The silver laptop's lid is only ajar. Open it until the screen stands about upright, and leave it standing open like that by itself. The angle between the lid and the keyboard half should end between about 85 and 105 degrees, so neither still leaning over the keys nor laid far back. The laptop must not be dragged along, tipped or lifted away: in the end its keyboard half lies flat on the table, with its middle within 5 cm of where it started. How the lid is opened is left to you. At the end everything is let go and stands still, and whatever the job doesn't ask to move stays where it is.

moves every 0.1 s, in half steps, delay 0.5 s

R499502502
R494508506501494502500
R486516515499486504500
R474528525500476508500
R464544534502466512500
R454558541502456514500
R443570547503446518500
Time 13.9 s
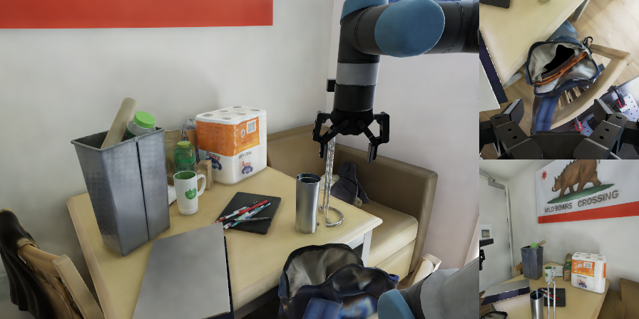C522 R557568398499600500599501483085

R434580551504436520500
R426590554505430524500
R420598554508422525500
R415604551511418528500
R412610548515414529500
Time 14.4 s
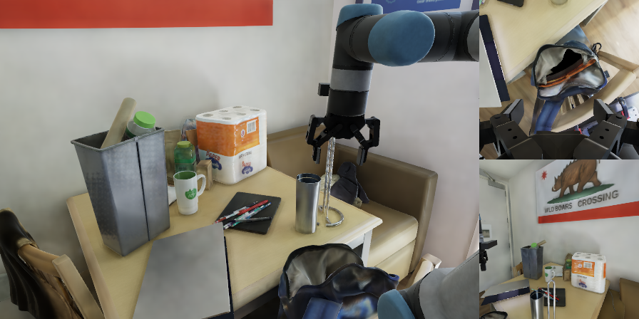C522 R553572402495600501600505496085

R410612542518412530500
R408614534522410531500
R409614525524408530500
R410612519526408532500
R413608510528410531500
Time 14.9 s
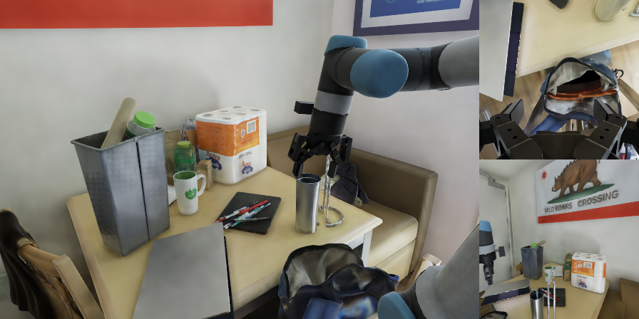C522 R541586412481598500591518537085

R417604502530412531500
R421598495532416530500
R426592489532420530500
R432584483532426528500
R439576479531432526500
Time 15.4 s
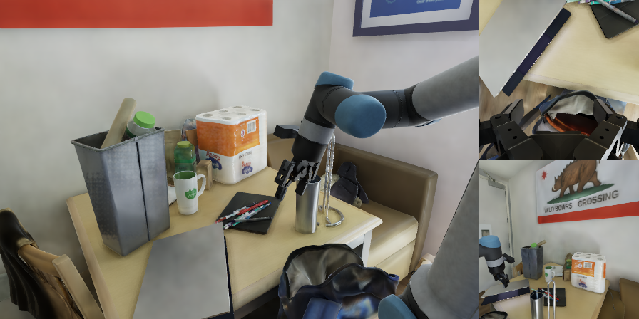C522 R529601417467594500564523573085

R445568477528440523500
R453558475525448522500
R461548476522456518500
R470538478517464516500
R480528481514474510500
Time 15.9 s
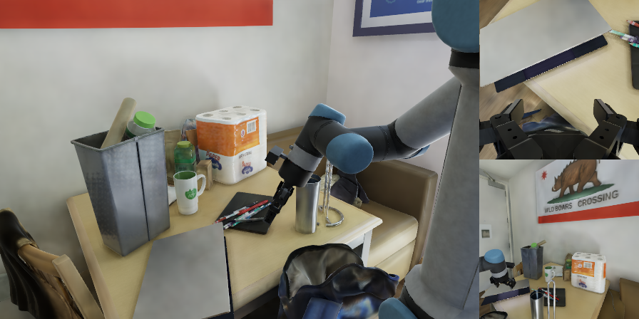C522 R517614417453588498524515596085

R487520485508484506500
R492514488503490503500
R495510491
R498508492
R498506492
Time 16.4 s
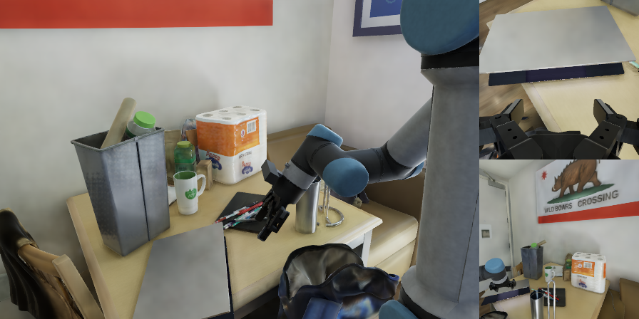C522 R510622415444583496497503600085

R500504494
R500504494
R501502496
hold
hold
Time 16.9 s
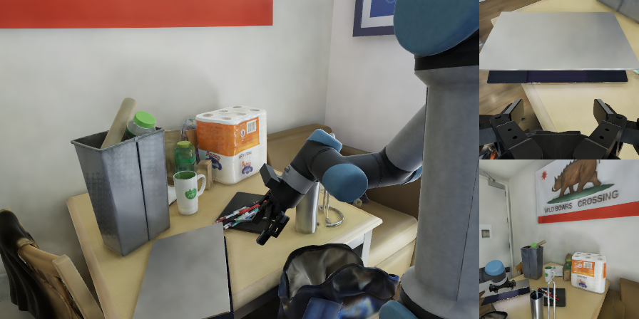C522 R509624414443582495491500600085

hold
hold
hold
R496510501502502499460
R490520501502502499460
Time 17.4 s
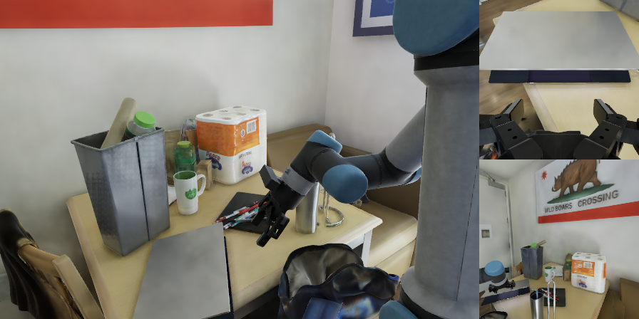C522 R509624413443582494491501600085

R485532500502500499460
R487532500
R485536500500500500460
R484538501500500500460
R481540499500500500460
R479542500500500500460
R479544498500500500467
